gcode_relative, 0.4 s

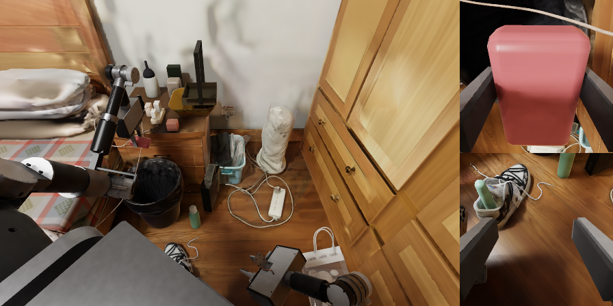R 379 138 376, 7 71 -70, 99 -11 -1, 44. L 501 756 501, 2 2 -100, 87 50 3, 44. Base. Head 34 43. Camera 128 43 1086, 61 41 -68, 56 -83 0

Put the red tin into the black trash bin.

T1 G91 G1 X0.0 Y0.0 Z0.0 A0.0 B0.0 C0.0 S43.8
T2 G91 G1 X-90.7 Y-99.8 Z-84.4 A-5.7 B8.1 C-0.4 S0.0
